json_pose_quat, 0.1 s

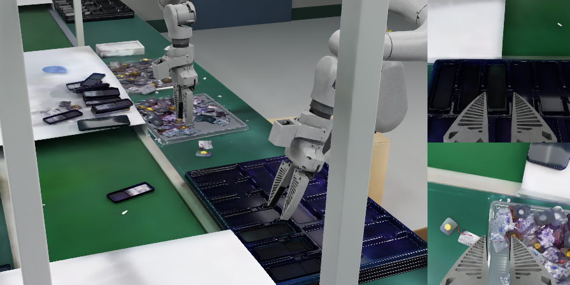R 518 -144 74, -3 0 -100, 16 -99 -1, 50. L 510 533 93, 37 0 -93, 1 -100 0, 56. Camera 1126 1698 837, -33 -85 -40, -93 36 0
{"right": {"position": [0.518, -0.144, 0.074], "rotation": [0.002, -0.997, -0.082, 0.016], "gripper": 0.050}, "left": {"position": [0.510, 0.533, 0.093], "rotation": [0.001, -0.982, -0.003, -0.190], "gripper": 0.056}}

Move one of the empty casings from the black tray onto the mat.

{"right": {"position": [0.519, -0.142, 0.074], "rotation": [0.004, -0.997, -0.079, 0.014], "gripper": 0.049}, "left": {"rotation": [0.002, -0.982, -0.003, -0.191], "gripper": 0.057}}
